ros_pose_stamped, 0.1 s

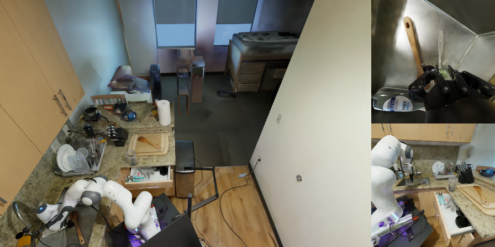R 421 554 -61, -2 8 -100, 17 98 7, 35. Camera -611 77 1547, 58 -47 -67, -63 -78 0
pose: {position: {x: 0.4211, y: 0.5543, z: -0.0605}, orientation: {x: -0.086, y: -0.996, z: -0.038, w: 0.013}}
gripper: {position: 0.0353}

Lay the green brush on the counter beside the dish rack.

pose: {position: {x: 0.4184, y: 0.5602, z: -0.0662}, orientation: {x: -0.077, y: -0.996, z: -0.039, w: 0.035}}
gripper: {position: 0.0351}
